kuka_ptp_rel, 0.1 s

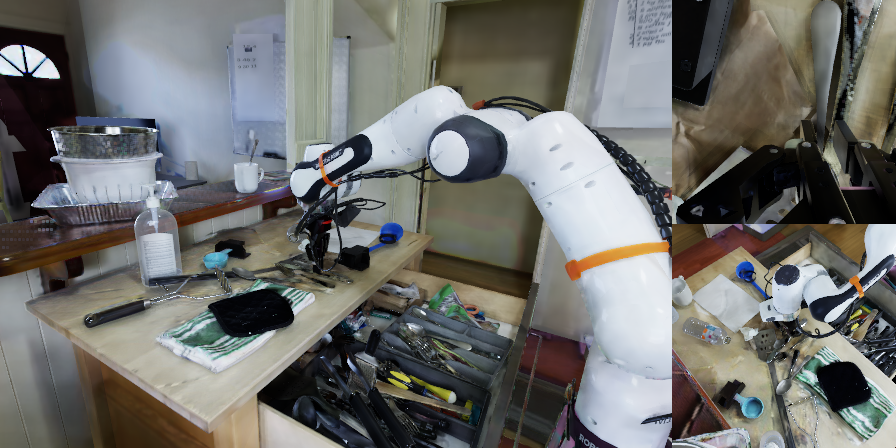R joints -1 39 -9 -81 6 120 -35, 717 -90 22, 0 0 -100, -41 91 0, 20. Camera 15 626 464, 64 -71 -30, -74 -67 2

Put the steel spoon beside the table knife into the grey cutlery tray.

PTP_REL {A1 -0.01, A2 0.36, A3 -0.03, A4 0.60, A5 -0.07, A6 -0.56, A7 0.04}
GRIP(0.2)
